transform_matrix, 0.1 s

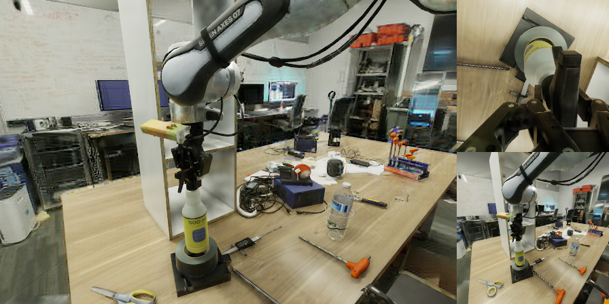R 597 187 293, -1 -1 -100, 96 27 -1, 33. Camera 78 430 551, 78 -55 -29, -57 -82 -1
matrix: -0.270 0.963 -0.012 0.597 0.963 0.270 -0.006 0.187 -0.003 -0.014 -1.000 0.293; gripper: 0.033

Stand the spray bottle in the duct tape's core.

matrix: -0.271 0.963 -0.004 0.601 0.963 0.271 -0.003 0.187 -0.002 -0.004 -1.000 0.289; gripper: 0.000
